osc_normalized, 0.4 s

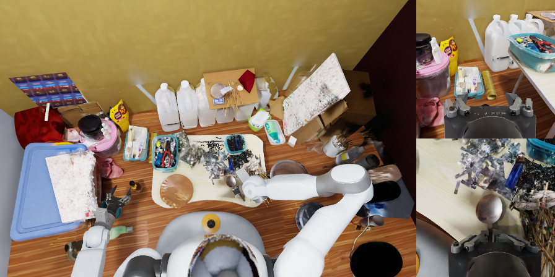R 363 -135 316, 22 13 -97, 53 -85 0, 9. L 370 451 310, 86 -12 -50, -14 -99 0, 75. Camera 46 39 1593, 43 -2 -90, 0 -100 2

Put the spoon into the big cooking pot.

[0.001, -0.049, 0.062, 0.000, -0.001, 0.001, 1.00, 0.000, 0.000, 0.000, 0.000, 0.000, 0.000, -0.48]
